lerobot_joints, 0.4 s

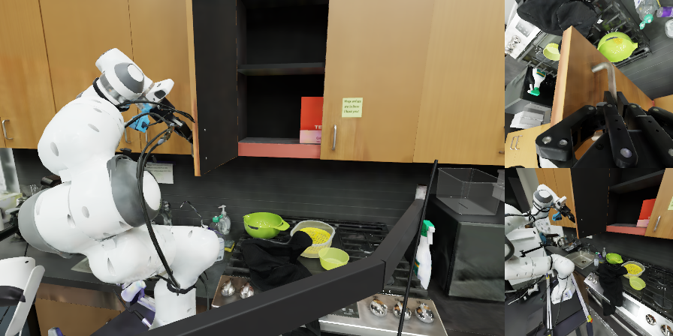R joints 24 -64 19 -130 -22 89 58, 228 113 747, 60 -32 -73, 47 88 0, 11. Camera -487 -521 861, 85 48 -22, 49 -87 0
{"j1.pos": 23.9, "j2.pos": -64.3, "j3.pos": 19.1, "j4.pos": -130.5, "j5.pos": -21.6, "j6.pos": 89.3, "j7.pos": 58.3, "grip.pos": 12}

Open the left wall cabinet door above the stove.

{"j1.pos": 23.2, "j2.pos": -62.2, "j3.pos": 21.4, "j4.pos": -126.0, "j5.pos": -20.1, "j6.pos": 86.9, "j7.pos": 58.5, "grip.pos": 41}
